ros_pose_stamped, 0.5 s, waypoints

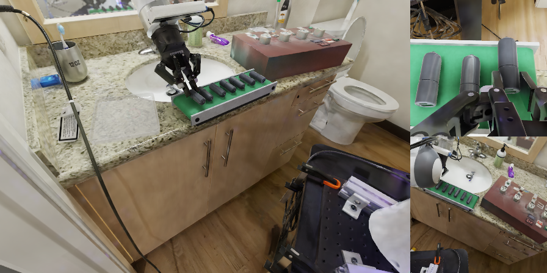R 90 546 70, -30 -66 -69, -90 43 -2, 21. Camera -309 314 354, 65 30 -70, 45 -89 4
pose: {position: {x: 0.0903, y: 0.5457, z: 0.0700}, orientation: {x: 0.486, y: -0.779, z: 0.218, w: 0.331}}
gripper: {position: 0.0214}

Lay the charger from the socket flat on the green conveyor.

pose: {position: {x: 0.0969, y: 0.5564, z: 0.0639}, orientation: {x: 0.483, y: -0.787, z: 0.201, w: 0.326}}
gripper: {position: 0.0000}
